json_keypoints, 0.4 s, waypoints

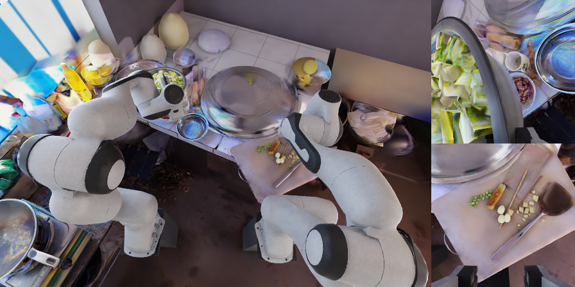R 312 -365 315, 0 1 -100, -4 -100 -1, 38. L 502 214 311, 56 26 -79, -72 -33 -62, 12. Camera -176 -14 1142, 48 0 -88, 4 -100 2
{"right": {"points": [311.8, -366.2, 434.6, 312.6, -336.3, 314.8, 310.4, -394.3, 314.4]}, "left": {"points": [435.0, 182.3, 406.1, 490.5, 208.3, 301.7, 513.3, 218.8, 321.3]}}

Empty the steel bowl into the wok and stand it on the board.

{"right": {"points": [312.0, -366.4, 434.6, 312.8, -335.8, 314.8, 310.5, -395.3, 314.4]}, "left": {"points": [383.2, 280.3, 422.3, 431.0, 328.4, 322.8, 442.0, 339.3, 335.4]}}
